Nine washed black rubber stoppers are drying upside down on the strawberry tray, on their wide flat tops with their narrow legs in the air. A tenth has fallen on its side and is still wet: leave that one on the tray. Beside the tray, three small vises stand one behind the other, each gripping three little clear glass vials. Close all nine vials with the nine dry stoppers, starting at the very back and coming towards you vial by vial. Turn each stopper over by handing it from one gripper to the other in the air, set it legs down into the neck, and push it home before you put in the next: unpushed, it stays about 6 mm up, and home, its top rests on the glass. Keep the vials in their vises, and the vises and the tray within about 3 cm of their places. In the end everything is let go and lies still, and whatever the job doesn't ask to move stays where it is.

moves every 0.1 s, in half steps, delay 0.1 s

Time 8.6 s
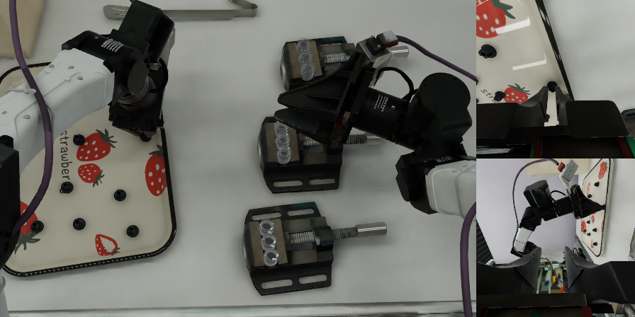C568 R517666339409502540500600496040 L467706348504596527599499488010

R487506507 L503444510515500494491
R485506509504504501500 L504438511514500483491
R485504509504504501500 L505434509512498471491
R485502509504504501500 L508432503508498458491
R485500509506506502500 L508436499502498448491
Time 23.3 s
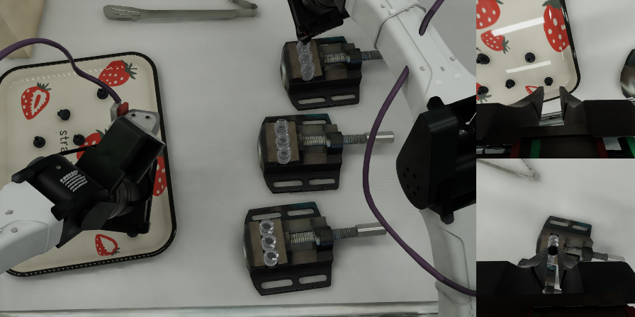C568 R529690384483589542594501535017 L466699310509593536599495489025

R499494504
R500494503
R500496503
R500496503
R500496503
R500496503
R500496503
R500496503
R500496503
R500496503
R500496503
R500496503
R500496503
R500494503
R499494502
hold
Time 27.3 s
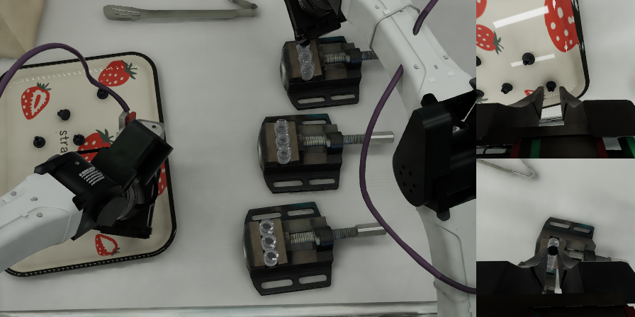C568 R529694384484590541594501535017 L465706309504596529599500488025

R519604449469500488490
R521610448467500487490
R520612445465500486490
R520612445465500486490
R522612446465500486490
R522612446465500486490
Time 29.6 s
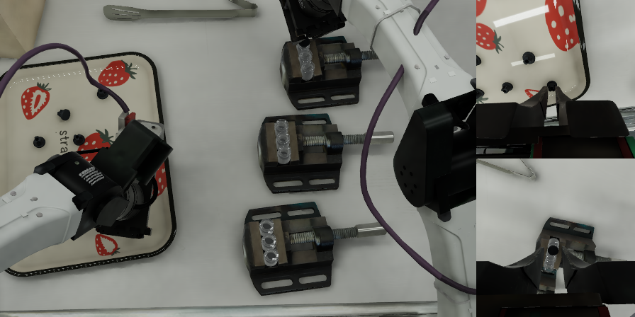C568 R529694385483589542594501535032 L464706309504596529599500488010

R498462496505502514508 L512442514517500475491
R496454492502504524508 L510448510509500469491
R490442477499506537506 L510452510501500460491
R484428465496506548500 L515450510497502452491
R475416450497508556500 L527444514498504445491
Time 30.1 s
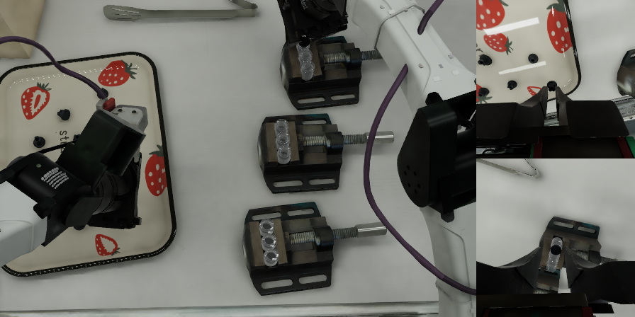C568 R528694383477589539594510532040 L464697311516592535599486491010

R464408446499508563500 L536436518498506440491
R456416440498506564500 L546434526498508438491
R451422439498506564500 L553430533499508436491
R447430441498506564500 L558424543503508434491
R450436441498506564500 L562418551506508434491
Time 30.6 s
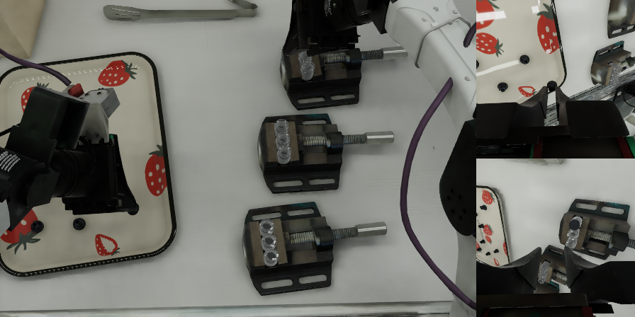C568 R525685372453581536588541523040 L465691314542586530590457497010

R450434441497506566500 L564418558507508432491
R452432442499506566500 L563418559507506432491
R450430443501506567500 L564418561506504431491
R452428442501506567500 L563414562506504431491
R449428442501506567500 L563412562507504429491
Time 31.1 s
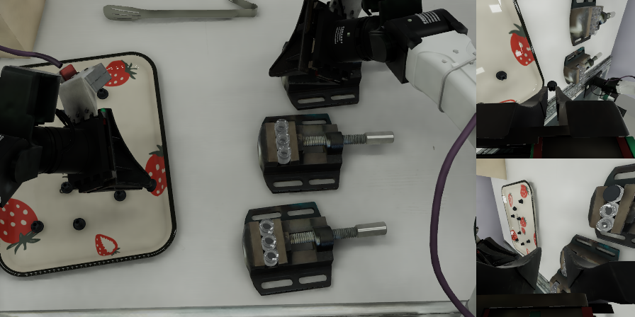C568 R519682360431564534571569512040 L471686321567569528572430500010

R450428443501506567500 L562412564507504429491
R449428442501506567500 L562412561507504429491
R449428442503506568500 L561416555507504429491
R442428442504504566500 L561422548506504431491
R437426441505502568500 L559430541503504431491
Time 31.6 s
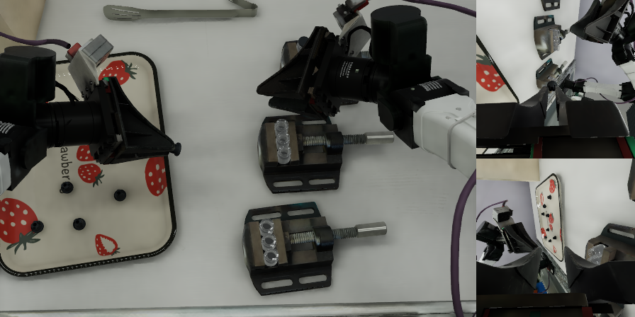C568 R513680349417541538544590499040 L479678331586543529543410503010

R454428459509500550500 L545438527505506448491
R459428465511502551500 L544436519508506448491
R462434470509504550500 L545434510509508449491
R469454471507502543500 L540444504510508455491
R473472476503502535500 L536454496508510463491
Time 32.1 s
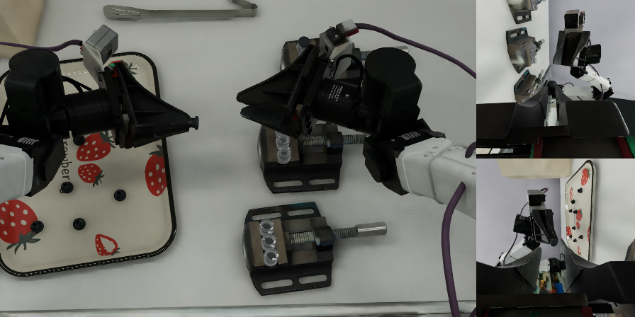C568 R504673342410516540516599497040 L485675338593518532516402508010

R480474487502504530500 L529450492510508467491
R481476488506506522500 L523450490514508475491
R480480484506504515500 L518460486512508481491
R482488484507504508500 L514470485510508487491
R485492483505504504500 L511474486509508492491
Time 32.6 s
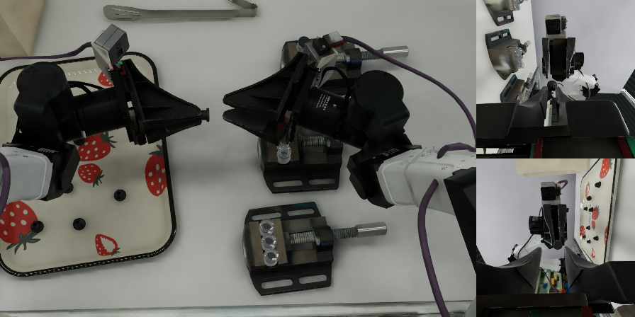C568 R499670341408503540502600495040 L488672339595505532502400508010

R485498486 L511482486507508495491
R488502486 L511486486505508497491
R490502487 L510490487505506497491
R491502488 L507492491504504498491
R496502489 L502496497
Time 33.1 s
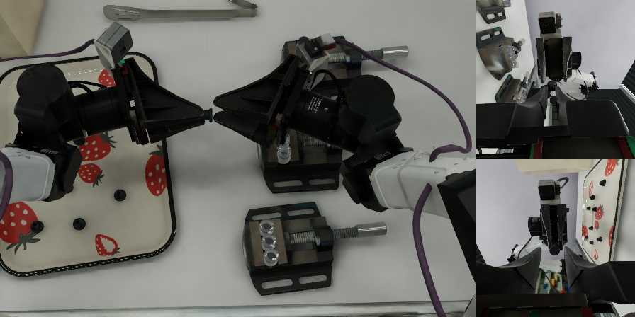C568 R496669340409502541501600496040 L490670338595501530500400505010

R497502490
R500502490
R500502490
R500502490
R500502490
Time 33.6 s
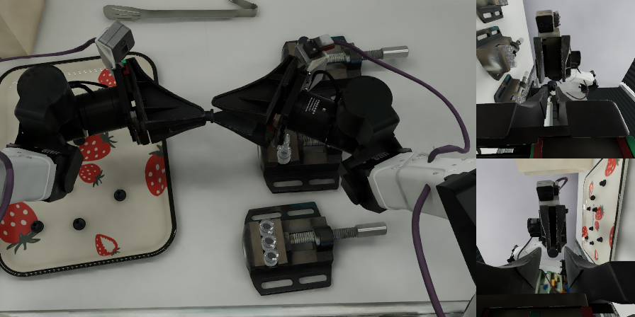C568 R496669340409502541501600496040 L490669337596501529499400504010

R500502490
R501498493
R501494496
R501492498
R500492500
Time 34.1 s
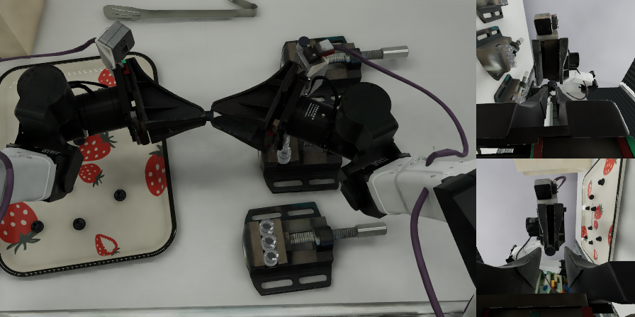C568 R496671338409502542501600496040 L490669337596501529499400504010

R500494500
R501494498
R501494498
R500494500
R500494500
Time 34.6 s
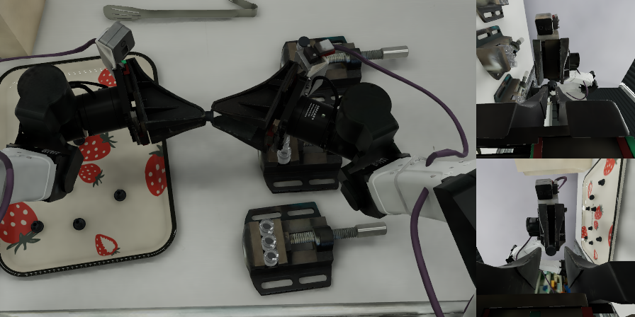C568 R496670338409502542501600496040 L490670337596501529500400505010

R500494500
R500496500
hold
hold
hold
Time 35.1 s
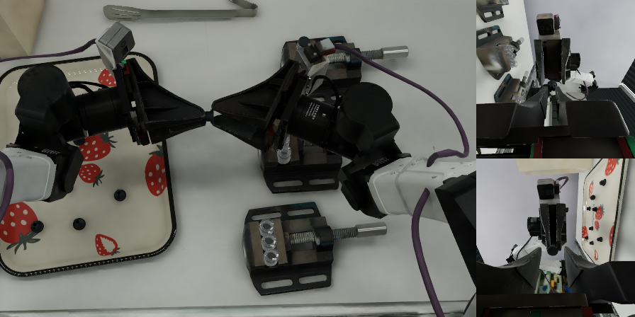C568 R496670338409502542500600497040 L490670337596501529500400505010

R500500500500500500461
R500500500500500500461
R500500500500500500475
R500500500500500500484
R500500500500500500485
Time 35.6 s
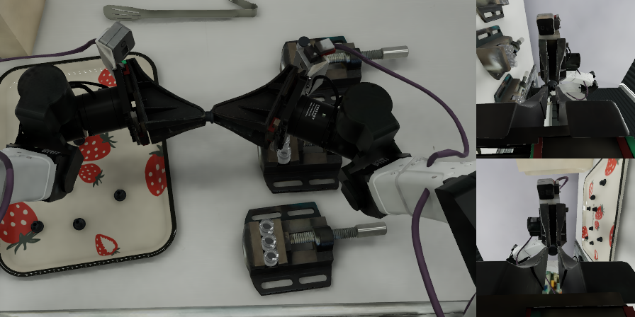C568 R496670338409502542500600497017 L490670337596501529500400505010

R500500500500500500485
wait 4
L500498500501500498516
L500500500501500498516
L500498500501500498514
hold
hold
hold
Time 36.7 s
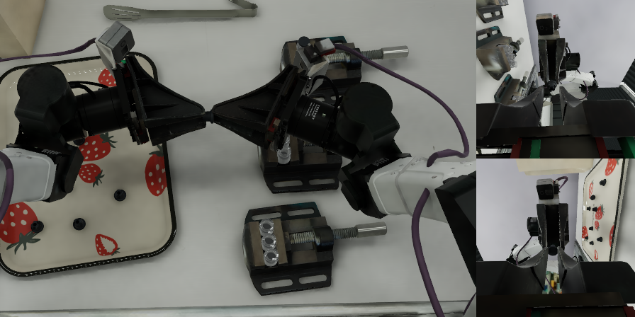C568 R496670338409502542500600497017 L490669337596501529499400504025

hold
hold
hold
R503500500 L493500499
R508500499 L484500500
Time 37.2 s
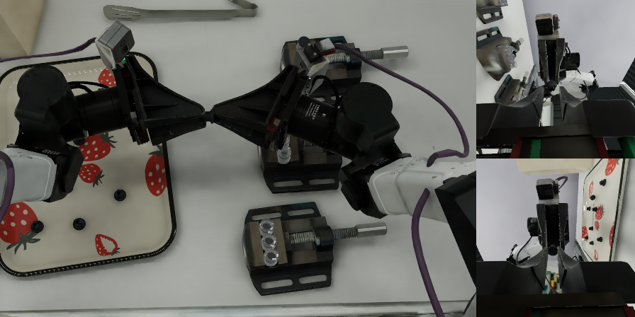C568 R496670338409502542500600497017 L490669337596500529499400503025

R515502504503498490490 L478502498499500512500
R524504508504496478490 L474502497503502522500
R534512522507492462490 L463506492504502536500
R541516535508492451490 L457500487511506547500
R543522549509490446490 L451502485514508554500
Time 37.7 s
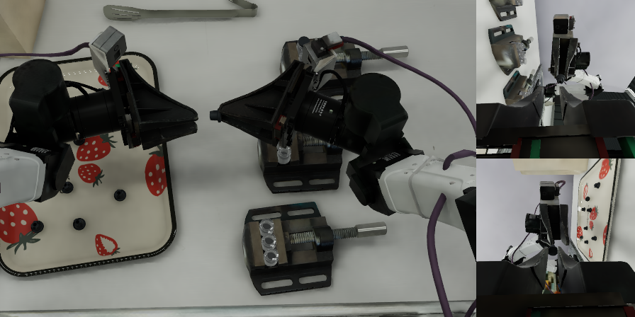C568 R499669340410508542509600501017 L487673337595511530509401506025

R544534547506488441490 L449516481511508557500
R545550543501486437490 L447534471506506561500
R546556539499486436490 L444544464503506561500
R548558535499484436490 L444542464503506561500
R552568538497486436490 L445532467509506560500
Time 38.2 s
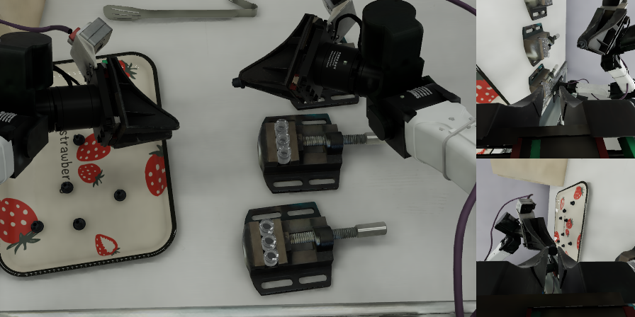C568 R506666351414531541539591514017 L479676335587539529540409501025

R555580540493490434490 L445528470512506560500
R558582540492492433490 L444522471512506560500
R558576540493492434490 L447520474513506561500
R559568541496492434490 L449520475514506560500
R562566544498492435490 L454520474514508560500
